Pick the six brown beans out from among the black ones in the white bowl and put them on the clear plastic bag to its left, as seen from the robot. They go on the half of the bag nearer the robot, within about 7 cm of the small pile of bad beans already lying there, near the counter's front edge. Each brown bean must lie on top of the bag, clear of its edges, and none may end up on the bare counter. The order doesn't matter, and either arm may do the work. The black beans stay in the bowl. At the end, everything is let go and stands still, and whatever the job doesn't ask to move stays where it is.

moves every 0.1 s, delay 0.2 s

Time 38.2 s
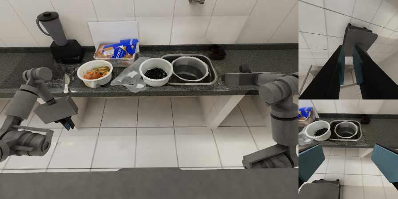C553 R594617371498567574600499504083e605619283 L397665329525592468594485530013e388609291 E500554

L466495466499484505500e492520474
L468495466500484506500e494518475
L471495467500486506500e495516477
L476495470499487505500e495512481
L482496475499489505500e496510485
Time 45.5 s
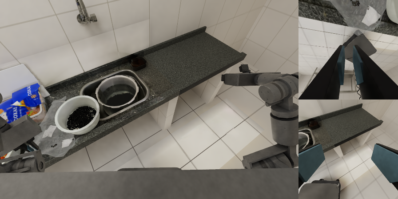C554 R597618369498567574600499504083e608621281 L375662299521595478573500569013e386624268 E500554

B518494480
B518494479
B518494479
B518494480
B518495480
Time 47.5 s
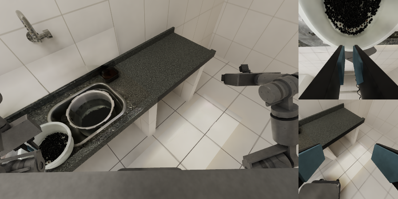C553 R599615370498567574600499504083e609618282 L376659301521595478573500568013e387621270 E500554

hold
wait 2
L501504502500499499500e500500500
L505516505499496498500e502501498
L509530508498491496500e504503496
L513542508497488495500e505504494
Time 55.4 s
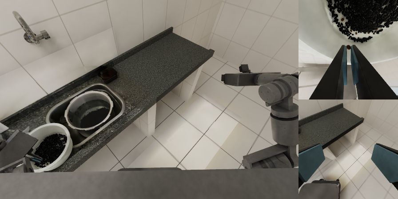C554 R596617370497567574600499505083e607620281 L369676290546588489539491592006e380625255 E500554

L483471472502501506500e492499486
L488479477502501504500e494499489
L493488486501501503500e496499494
L498496496e499499498
hold
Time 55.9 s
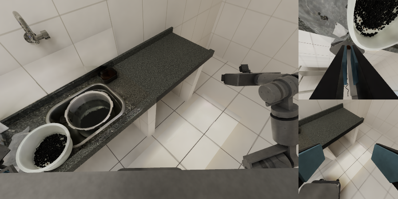C554 R596617370497567574600499505083e607620281 L360661275538592492542490590006e376625247 E500554

hold
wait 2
L499502500501501500500e499500498
L496510500503504500500e499501492
L492521500504509501500e498502485
L488529498505513503500e498502479
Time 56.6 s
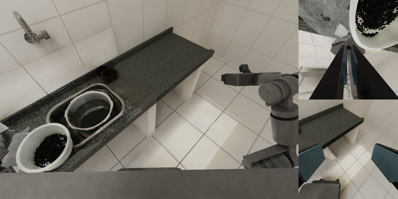C554 R596617370497567574600499505083e607620281 L360661274537593493544489589006e375626245 E500554

L485536495507515504500e498502474
L484540490507517504500e498501471
L482542485506518505500e497500470
L481540482505518505500e497498471
L482536480504517505500e497497474
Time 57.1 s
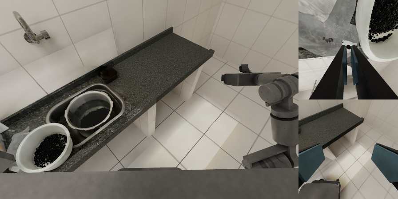C554 R596617370497567574600499505083e607620281 L352680273528596497568482571006e375627233 E500554

L484531480503515505500e498497477
L488523482501512504500e499497482
L493513489500507502500e499498490
L498504495e500499496
hold
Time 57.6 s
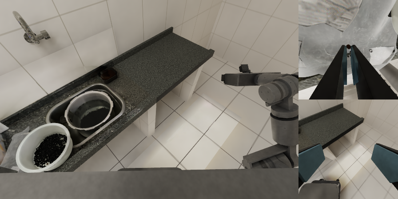C554 R596617370497567574600499505083e607620281 L344696264519598496586486548006e374626221 E500554

hold
hold
hold
L500500500500500500514
L500500500500500500506
hold
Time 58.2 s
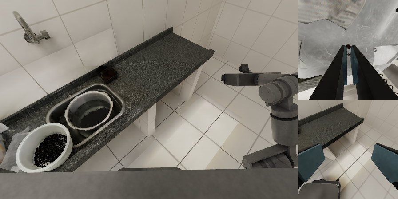C554 R596617370497567574600499505083e607620281 L343697263518598496587486547010e374625221 E500554

hold
hold
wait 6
L500497503500498500500e502501502
L501489510500493501500e504503508
L503479519501487501500e507505517
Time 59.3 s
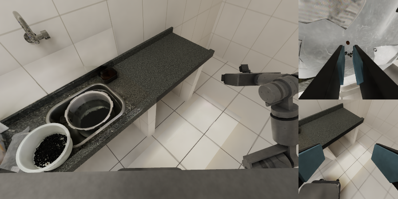C554 R596617370497567574600499505083e607620281 L343697263518598496587486548013e374626222 E500554

L504471525501482501500e510506526
L506464529500477501500e511505534
L509459528500473499500e513504539
L511456525500471498500e514501542
L515458520500470497500e515499541
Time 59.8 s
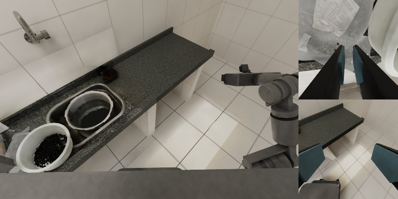C554 R596617370497567574600499505083e607620281 L345682273518598500566488574013e378628233 E500554

L518461516500470496500e515497540
L519465513499472495500e513494537
L518470509499477494500e510493531
L515478507500483495500e508494523
L509488505500490498500e506496514
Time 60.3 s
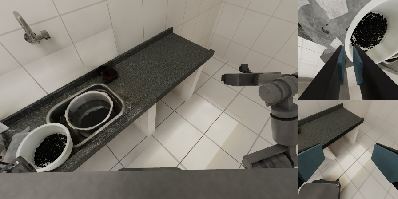C554 R596617370497567574600499505083e607620281 L354661281523597508515488598013e384627254 E500554

L503495502500497499500e503498505
hold
hold
hold
hold
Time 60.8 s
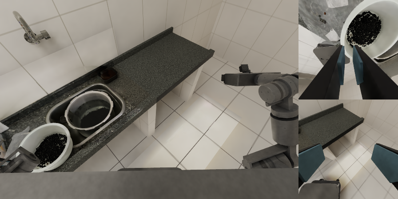C554 R596617370497567574600499505083e607620281 L357657282525596511502488599013e387626260 E500554

L502504504e502500500
L506514515499501498500e505501500
L513527527498503495500e506501502
L522539535496504493500e509501503
L533547537495503492500e511501504
L542551535495503492500e512502504
L547552527494503493500e512501504
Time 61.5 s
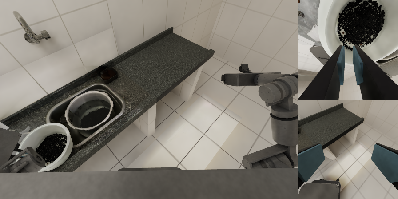C554 R596617370497567574600499505083e607620281 L364671296532594507505491599013e390626261 E500554

L546547518494502494500e511501504
L538535510495502495500e508500503
L523520504496501497500e504500502
L509507500e502500500
L501501499
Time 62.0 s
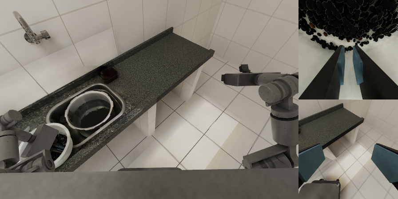C554 R596617370497567574600499505083e607620281 L385694308543590497508499600013e395627263 E500554

hold
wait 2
L500502500500500499500
L499503501500500497500
L499503501500500497500
L498502501500500497500
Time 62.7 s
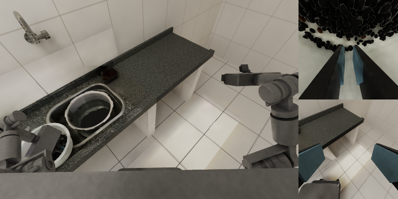C554 R596617370497567574600499505083e607620281 L387696308545589496508500600013e395627263 E500554

L499502500
L499501500500500498500
L500502500
L499502500
L500502500
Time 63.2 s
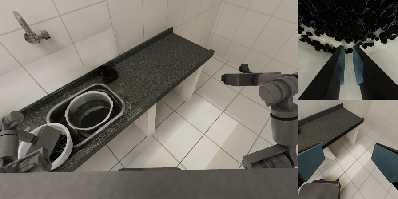C554 R596617370497567574600499505083e607620281 L386698308549587496508500600013e392626264 E500554

L500502500
L500502500
L500502500
L499502500
L499502500
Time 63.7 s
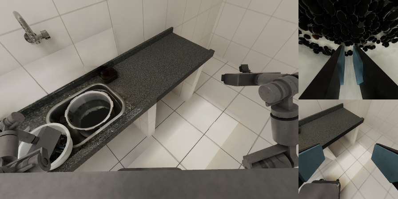C554 R596617370497567574600499505083e607620281 L386699308549587497508500600013e391625264 E500554

L500502500
L501502500
hold
hold
hold
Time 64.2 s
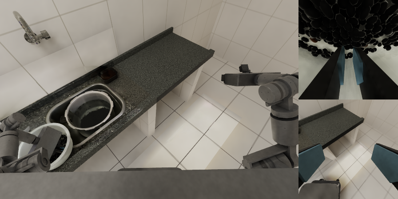C554 R596617370497567574600499505083e607620281 L386700309549587497508500600013e391625264 E500554

hold
L500500500500500500495
L499500500500500500495
L500499500500500500495
L500499500500500500495
L500500500500500500495
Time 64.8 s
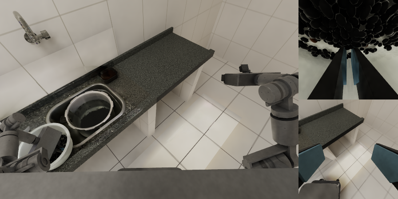C554 R596617370497567574600499505083e607620281 L386700309550587497508500600006e391625264 E500554

L500500500500500500495
L500500500500500500495
L500499500500500500509
hold
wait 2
L498497499e500500499
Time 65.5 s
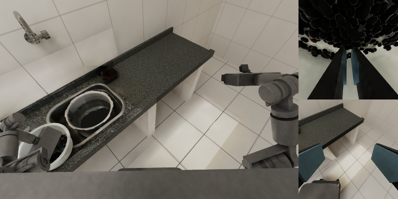C554 R596617370497567574600499505083e607620281 L386700309550587497508499600007e391625264 E500554

L494490495501499499500e498502495
L490480490502497498500e496503489
L484472484503495497500e495505484
L480466478504496498500e493505481
L478461472504497499500e492505479
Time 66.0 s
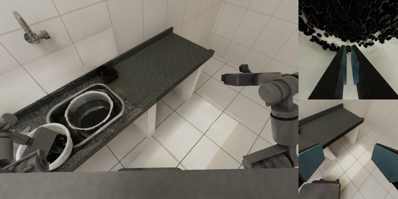C554 R596617370497567574600499505083e607620281 L383694306552586500505497600006e390626261 E500554

L478459466504497501500e492504477
L479460461503499503500e493504477
L482462458502500504500e493502478
L485467460502501505500e494502480
L489474464501502506500e495501483
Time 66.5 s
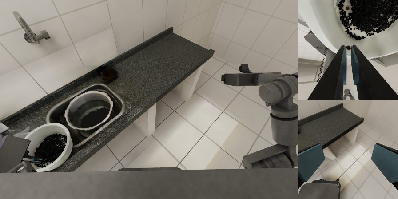C554 R596617370497567574600499505083e607620281 L373672287551586508501490600006e386629250 E500554

L493481471501501505500e497501487
L496489483e498500492
L499496494e499500497
hold
hold
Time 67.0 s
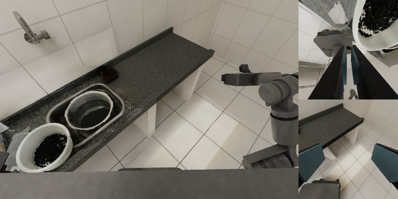C554 R596617370497567574600499505083e607620281 L369661272545589508504489599006e384629243 E500554

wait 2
L499501500500501501500e499500499
L496505501501504502500e498500496
L492510501503509503500e496500492
L489516501505512504500e495500488
L486521500505515505500e495500485
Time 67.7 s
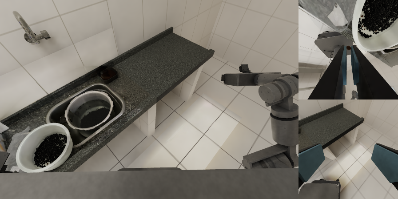C554 R596617370497567574600499505083e607620281 L368663273543590508509487599006e384629241 E500554

L484524498505518506500e493499483
L483527496505520507500e493499481
L482529493505521507500e493498480
L481531491504523507500e493497480
L481531488503523508500e493497480
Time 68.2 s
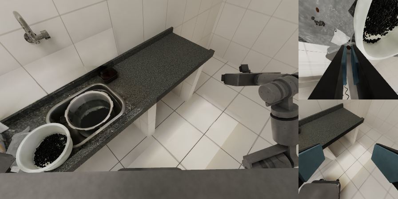C554 R596617370497567574600499505083e607620281 L359676272534594505543480588006e380629232 E500554

L483529486503523507500e494496480
L484527486502522506500e493496482
L485524485501519505500e494496485
L488519487500516504500e496496488
L492514490500512503500e497497491
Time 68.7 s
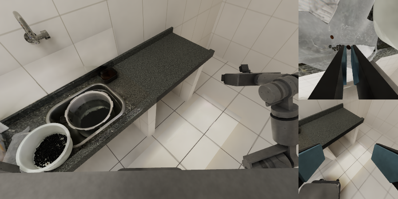C554 R596617370497567574600499505083e607620281 L349692266522598498579484560006e377627222 E500554

L496508493500507502500e499498494
L499502497e499499498
hold
hold
hold
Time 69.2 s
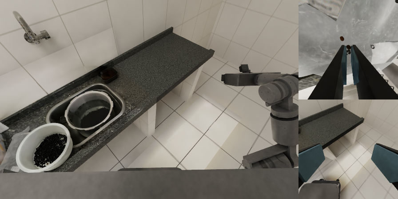C554 R596617370497567574600499505083e607620281 L346697262517598495587487547006e376626219 E500554

hold
L499500500500500500514
L500500500500500500506
hold
hold
hold
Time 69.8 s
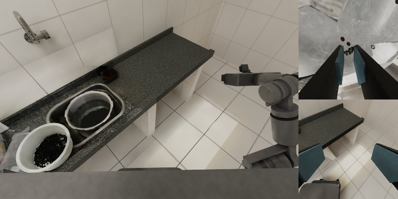C554 R596617370497567574600499505083e607620281 L346697263517598495587487547014e376626219 E500554

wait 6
L500496502e498499503
L501488509e497500509
L503477518499499499500e495500518
L503467524498498499500e493499526
L503458526498497500500e493499531
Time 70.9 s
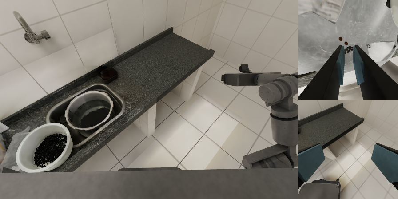C554 R596617370497567574600499505083e607620281 L347694264518598494587487547013e375626221 E500554

L502453525499496501500e493497532
L501451522499496502500e492495532
L500452516498496503500e492493533
L499455512498496504500e493492530
L499461507498496503500e494492526
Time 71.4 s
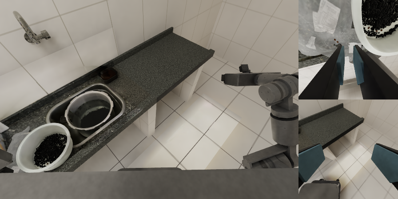C554 R596617370497567574600499505083e607620281 L348670275517598490584491554013e371625237 E500554

L499471504499497502500e496493519
L499483503e497496511
L500494502e499498504
hold
hold
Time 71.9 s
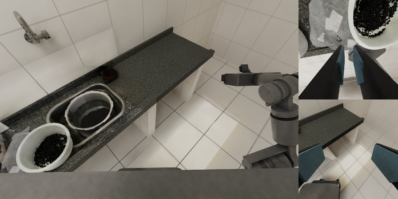C554 R596617370497567574600499505083e607620281 L348655278514598488581496558013e368622248 E500554

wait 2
L502503502499499500500e502500501
L507512509498497498500e505502504
L515523516497495495500e510503508
L523532520496494494500e514505511
L530540523494494494500e518505513
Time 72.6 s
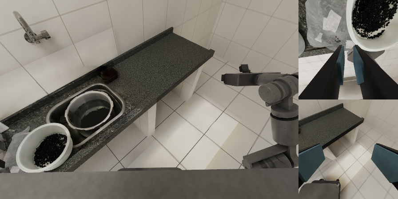C554 R596617370497567574600499505083e607620281 L350658281516598487579495561013e370622249 E500554

L535544523492494494500e519505515
L539546520492494494500e521504516
L540544516492495496500e521503515
L540540512492497498500e520502514
L534533508493498499500e517501513
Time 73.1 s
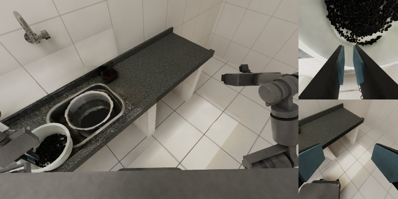C554 R596617370497567574600499505083e607620281 L367682293529593478570495571013e379625256 E500554

L527524505495499499500e513500510
L515513503e508500506
L505504500e503500502
hold
hold
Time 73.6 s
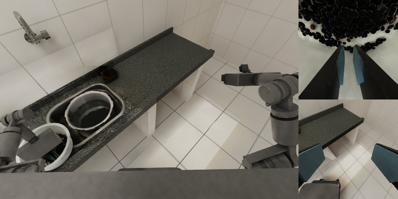C554 R596617370497567574600499505083e607620281 L380695297531590471568501574013e386625262 E500554

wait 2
L501502500498500499500
L501504500497500497500
L500503500498501497500
L500502500498501498500
L500503500498500498500
L500503499498500498500
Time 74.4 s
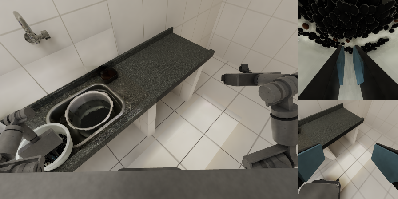C554 R596617370497567574600499505083e607620281 L381697297534588468568500573013e385624264 E500554

hold
L500500500
L500502500
L500502500
L500502500
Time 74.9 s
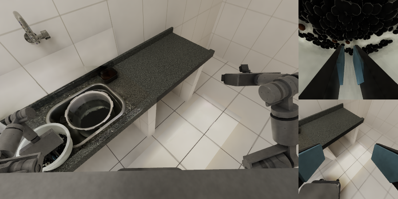C554 R596617370497567574600499505083e607620281 L381698296536587466568500573013e383623266 E500554

L499502501
L500502500
L500502500
L500502500
L500502500
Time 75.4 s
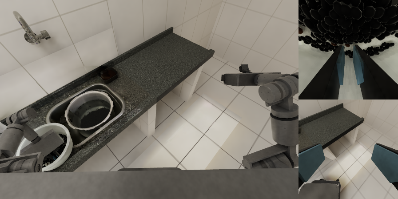C554 R596617370497567574600499505083e607620281 L381699297536587466568500573013e383622267 E500554

L500502500
hold
hold
hold
hold
